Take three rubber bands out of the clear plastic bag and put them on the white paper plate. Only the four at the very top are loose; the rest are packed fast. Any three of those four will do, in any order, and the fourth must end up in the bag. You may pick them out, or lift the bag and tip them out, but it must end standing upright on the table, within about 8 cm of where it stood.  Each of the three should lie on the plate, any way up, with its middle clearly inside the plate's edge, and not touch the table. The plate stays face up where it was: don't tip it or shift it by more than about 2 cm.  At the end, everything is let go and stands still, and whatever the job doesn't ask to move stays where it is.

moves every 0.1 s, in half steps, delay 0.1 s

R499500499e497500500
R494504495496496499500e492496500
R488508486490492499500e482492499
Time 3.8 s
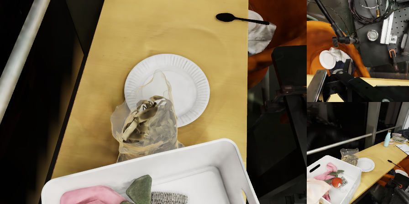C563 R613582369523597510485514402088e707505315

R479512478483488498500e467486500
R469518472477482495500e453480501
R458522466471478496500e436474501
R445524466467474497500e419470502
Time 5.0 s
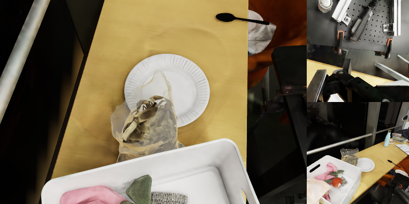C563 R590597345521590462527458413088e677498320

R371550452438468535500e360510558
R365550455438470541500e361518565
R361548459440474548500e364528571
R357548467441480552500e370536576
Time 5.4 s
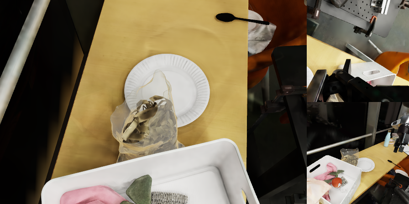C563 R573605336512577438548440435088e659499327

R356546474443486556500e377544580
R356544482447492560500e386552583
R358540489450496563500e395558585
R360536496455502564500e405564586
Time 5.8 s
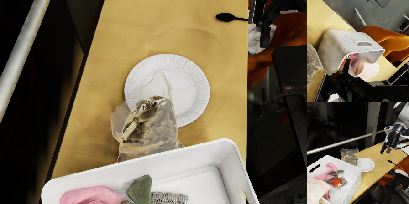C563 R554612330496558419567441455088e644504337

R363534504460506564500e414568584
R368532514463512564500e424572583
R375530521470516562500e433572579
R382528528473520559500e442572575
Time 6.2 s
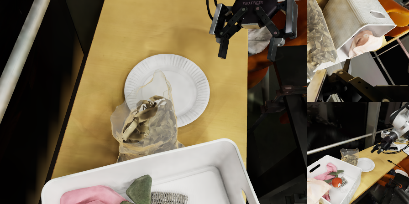C563 R539617330479540411579453461088e634512346

R392524532478522556500e452570570
R402522535482522549500e459566565
R414518538486522544500e466562558
R422514537489520539500e472556551
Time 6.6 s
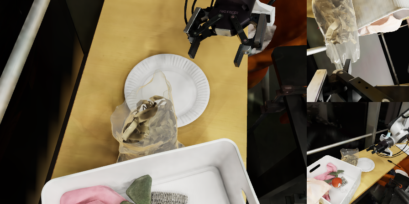C563 R525621333461521411584469456088e627520355

R434512534493518534500e478548542
R446508529494514527500e483540533
R460504523498510520500e490528523
R471498514498506514500e494518516
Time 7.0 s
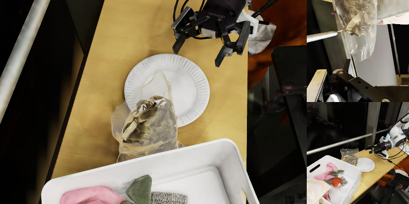C563 R518624337451512414584478450088e624526360

R479494511499504510500
R482492508500504508500
R485492508500502508500
R486492506502502507500
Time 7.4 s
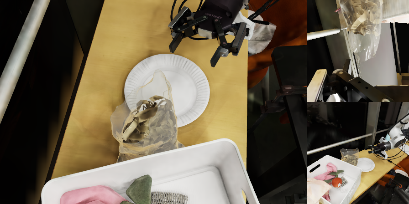C563 R516624338449510414583480448088e623528362

R489494506
R493498505
R497502503
hold
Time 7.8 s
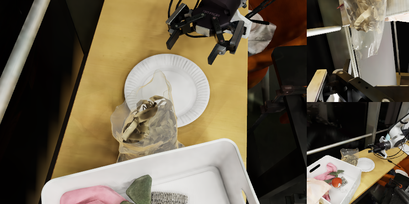C563 R515623338449509415584483448088e623528362

hold
hold
hold
hold
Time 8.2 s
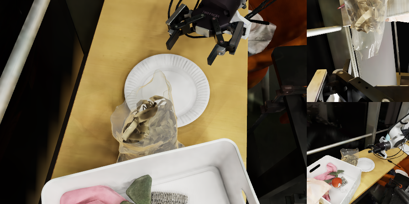C563 R515624338449509415584483448088e623529362

hold
R481506477
R463512455
R464512456
R457518444
R451520438
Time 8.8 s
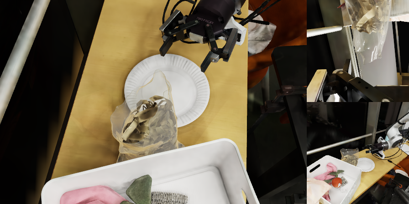C563 R510625333448509415583483448088e621530361

R463516455
R464516451
R466514455
R466512455
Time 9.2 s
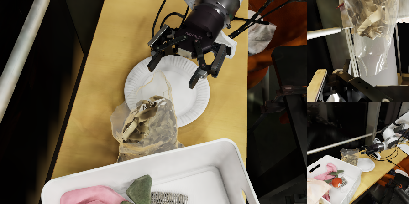C563 R504626325448509415583482448088e618532359

R474510466
R479510470
R480508474
R482508475
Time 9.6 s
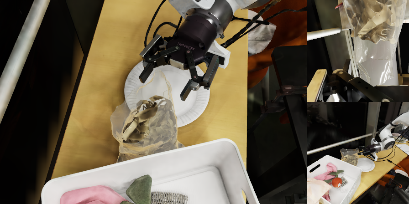C563 R501627320448509415583482448088e615533358

R483508477
R486508477
R486508479
R486508479
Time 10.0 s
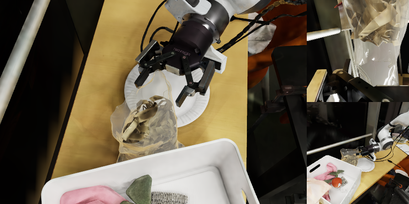C563 R499627317448509415583482448088e614534357

R486508479
R491506483
R494506489
R495506493
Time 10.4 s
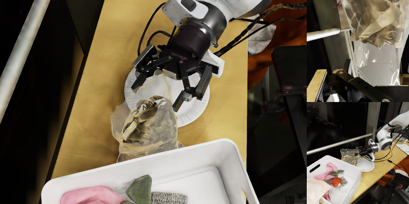C563 R498628315448509415583482448088e613535356

R496506496
R498506496
R498506496
R498506496
R498504496
hold
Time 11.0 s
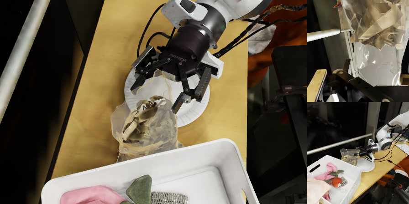C563 R497628314448509415583483448088e613535356

hold
hold
hold
hold
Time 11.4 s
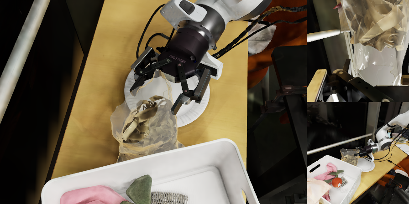C563 R497629314449509415583483448088e613535356

hold
hold
hold
R501498499499500501460
R500498500499500501460
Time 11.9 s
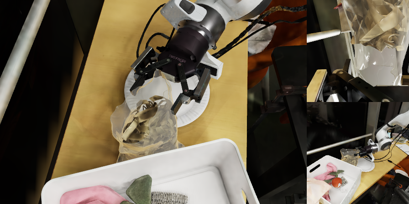C563 R497629314448509415583483448085e613535356

R501498501499500501460
R503498500500500500460
R503498500499500499460
R503498500499500499460
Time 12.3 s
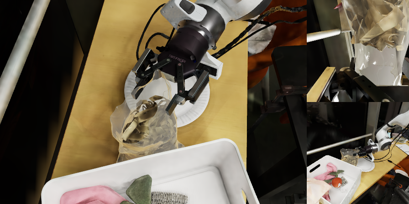C563 R497629314448509415583483448073e613535356

R503498500499500499460
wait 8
R499470501
R497442503
R495416509
R493392513
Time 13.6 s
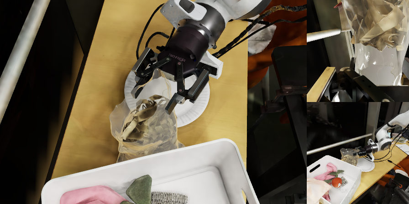C563 R496626315448509415583482448073e614533355

R502402540500498497490
R515422563498496493490
R526446581497494489490
R536468590495492485490
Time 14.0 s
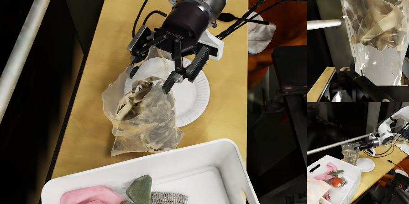C563 R497614322449509415583479448073e617529355

R541480592494492483490
R536484582492490482490
R541488576489484476490
R547492570486480468490
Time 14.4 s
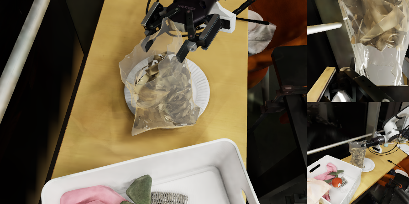C563 R504613335452510413582469452073e620528359

R530496550489482474490
R533504550487480472490
R540510551485478470490
R531508540488482475490
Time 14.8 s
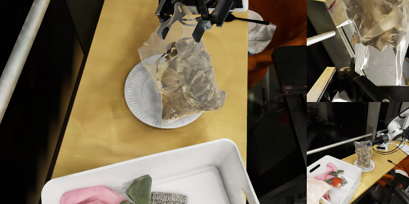C563 R512614343462511408580454461073e621531363

R532512545486480471490
R535512548484478467490
R529512543486480465490
R519514539487486467490
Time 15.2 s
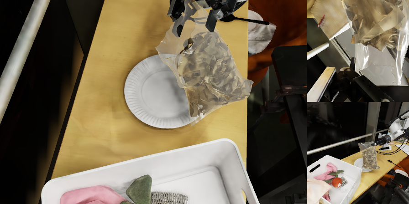C563 R519616348471509405574439472073e620535366

R508514529490492469490
R502512521492496471490
R498512514493496472490
R496510510493498472490
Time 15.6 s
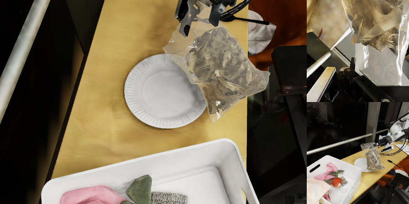C563 R521620351474509404564427476073e619539369

R495510509493498472490
R495512506493498472490
R495514506493498472490
R493514505493498472490
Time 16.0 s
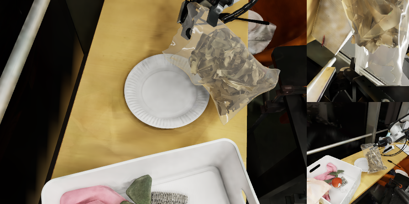C563 R521622352474508404554418478073e619541369

R490526505492498471490
R489536506493498469490
R486552506491498465490
R483564506490498461490
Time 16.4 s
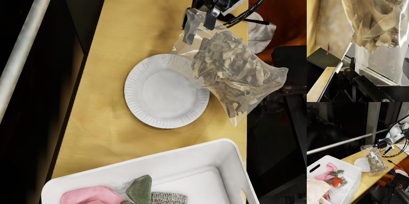C563 R522627352474508404541411481073e617545370

R483572506490500455490
R480578507488500451490
R479576508488500451490
R478568509490500455490
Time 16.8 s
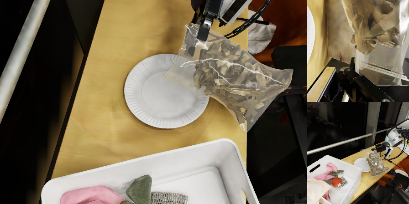C563 R521638352474508404519403487073e614552371

R478558509491500462490
R481538509495498473490
R482530508496498478490
R483524509496498480490
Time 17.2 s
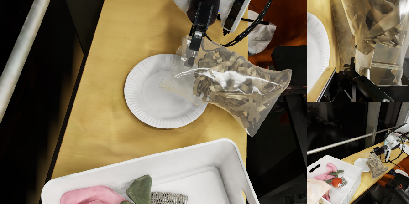C563 R520646352475508404505401491073e612559372

R485522508496498480490
R486520506496498483490
R489518506496498483490
R489518506496498483490
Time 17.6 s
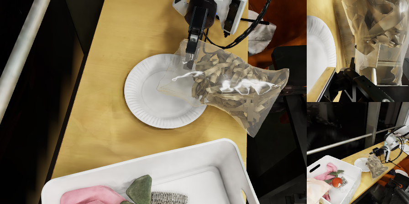C563 R519649352475508404497400492073e611563372

R489518506496498483490
R489514506497498486490
R489508503498498490490
R490504505498498493490
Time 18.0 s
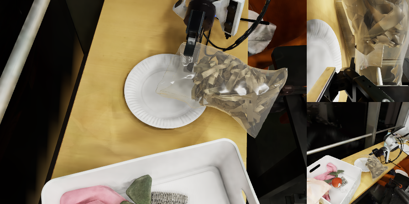C563 R519652352475509404492401493073e610565372

R490498505498498496490
R490498505
R490496505
R490496505
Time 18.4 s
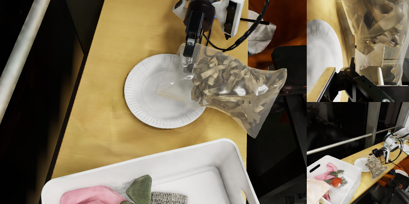C563 R519652353475509404491401493073e610566372

R492496503
R496498502
hold
hold
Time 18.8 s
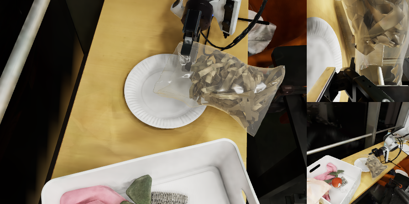C563 R518652353475508403490401494073e610567372

hold
hold
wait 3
R500508503497502486490
R500516503493502472490
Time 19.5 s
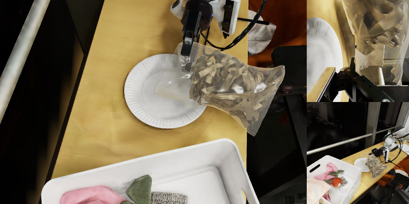C563 R518652353476509403488401494073e610568372

R500524506491504462490
R499530507491504459490
R504526504490504458490
R510518501488504457490
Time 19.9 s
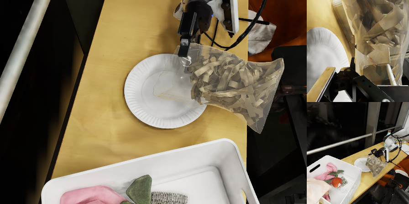C563 R518655354476509403469405499073e610570372

R513510498488504457490
R514506497488504457490
R515502495490504455490
R517502494490506455490
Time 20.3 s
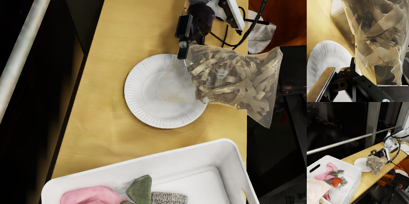C563 R520657354477509403448414505073e609571372

R514502494492506468490
R510498493495504482490
R508496494497504492490
R504494496498504496490
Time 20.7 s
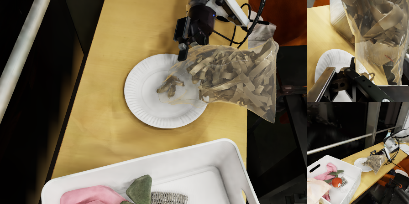C563 R522658353477509403438422507073e609571372

R504494496
R504494496
R504492496
R503492497
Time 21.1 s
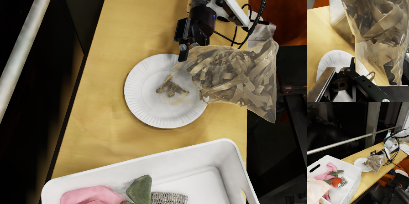C563 R522658353477508403437423508073e609570372

R501492499
R500496500
hold
R497504500
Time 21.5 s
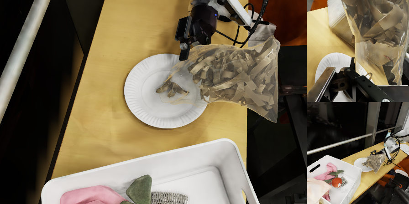C563 R523656353476508403437423509073e609568371

R497506500
R497508500
R497506500
R497506500
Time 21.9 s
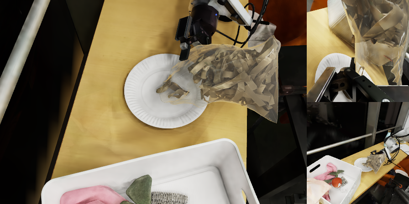C563 R523656353476508403437423509073e609568371

R497504500
hold
hold
hold
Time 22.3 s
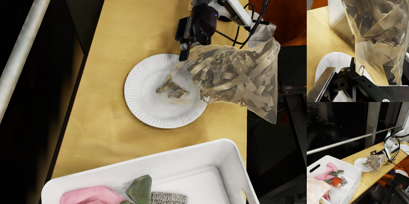C563 R522657353476509403437423509073e609568371

hold
R507498495504498517490
R514494491507498531490
R523490486509496543490
R528486485512496549490
R526476486513496550490
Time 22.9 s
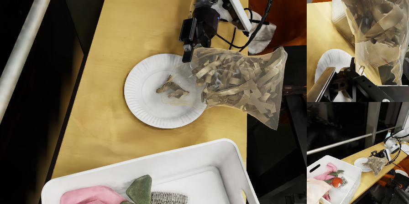C563 R524657351476508403453412504073e609566371

R525468488514496553490
R519458491514496553490
R515452495514494553490
R507438498515494552490
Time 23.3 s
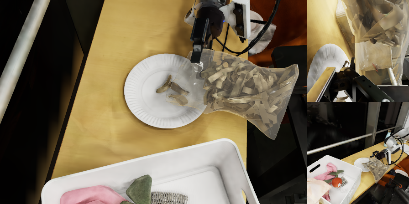C563 R526654350475508403479402497073e610561371

R501424499515494552490
R496412499515494552490
R494406497516494553490
R494404497516492553490
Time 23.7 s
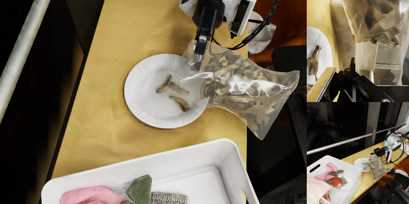C563 R523643350475508404507401490073e612555370

R494406497516492553490
R491412492516494553490
R488418489516494553490
R481430482518498552490
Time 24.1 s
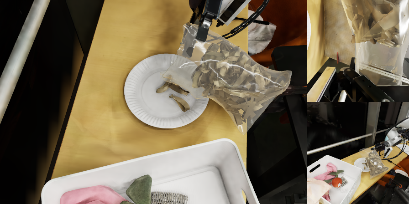C563 R519630350475508403534408483073e614547369

R472438480518500552490
R461448472521506551490
R450454465521510551490
R446460458521512551490
